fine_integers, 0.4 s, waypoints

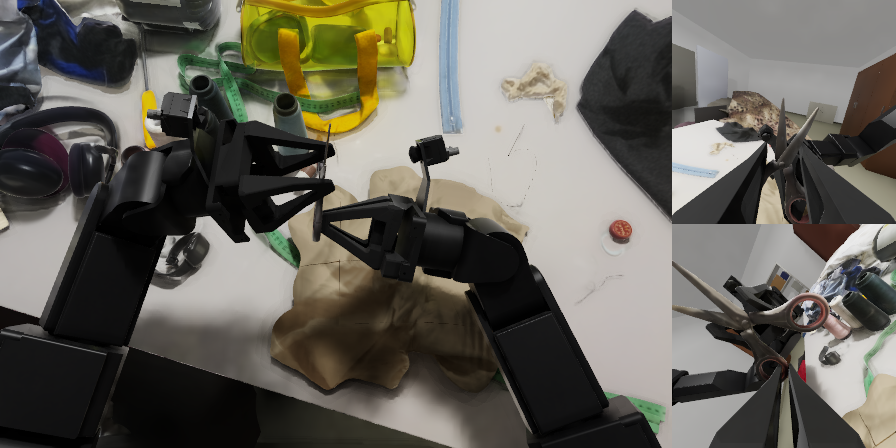R 458 7 185, 13 99 11, 59 2 -81, 7. L 481 10 257, 6 -97 22, -99 -2 16, 37. Camera 283 -14 632, 36 2 -93, 3 -100 -1
45764,697,18492,-14432,-3599,-6052,749,48090,994,25687,11429,-9118,12201,3696

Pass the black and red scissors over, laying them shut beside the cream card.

45763,697,18492,-14441,-3581,-6044,0,48224,941,26373,11431,-9193,12242,2820
